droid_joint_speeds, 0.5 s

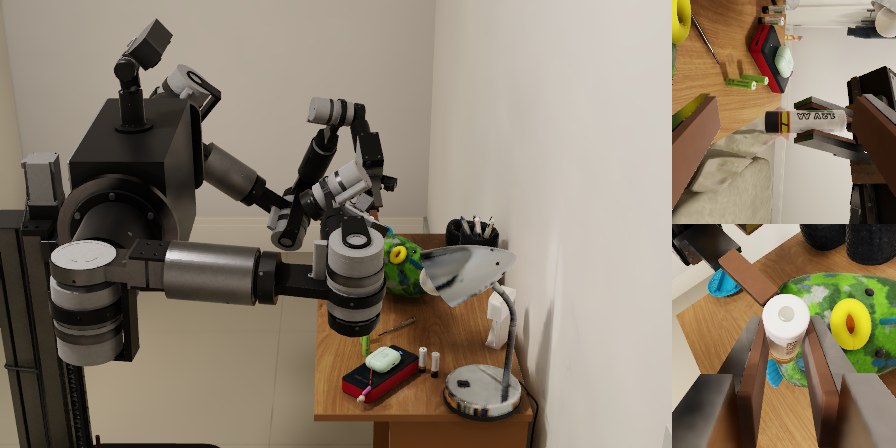R joints -2 84 9 -102 55 49 60, 434 82 184, 36 78 -51, 80 -54 -27, 14. L joints 39 82 -65 -111 -74 84 -75, 453 141 185, 12 -91 -40, 5 -39 92, 58. Camera 376 -1780 1083, 0 90 -43, 100 0 0

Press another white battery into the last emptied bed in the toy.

[-0.03, 0.06, -0.02, 0.10, -0.01, -0.04, -0.05, 0.91, 0.00, 0.00, 0.00, 0.00, 0.00, 0.00, 0.00, 0.22]
